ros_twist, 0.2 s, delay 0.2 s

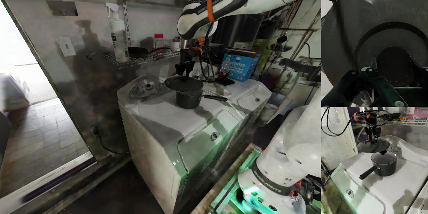R 550 -55 221, -1 0 -100, -1 100 0, 54. Camera 78 476 493, 65 -49 -58, -59 -81 1

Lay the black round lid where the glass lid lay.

twist: {linear: {x: -0.050, y: -0.140, z: -0.004}, angular: {x: -0.03, y: 0.01, z: -0.02}}
gripper: {position: 0.014}
